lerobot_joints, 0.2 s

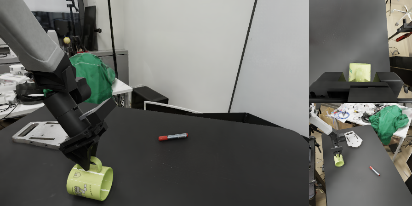R joints 0 115 59 -36 32 87, 307 -51 105, -3 -53 -85, -100 -4 6, 24. Camera -21 -287 464, 89 17 -43, 20 -98 4
{"j1.pos": 0.4, "j2.pos": 115.2, "j3.pos": 58.8, "j4.pos": -35.8, "j5.pos": 32.2, "j6.pos": 87.4, "grip.pos": 33}

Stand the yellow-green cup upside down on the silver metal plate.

{"j1.pos": 5.6, "j2.pos": 118.2, "j3.pos": 59.3, "j4.pos": -37.8, "j5.pos": 46.7, "j6.pos": 98.2, "grip.pos": 35}
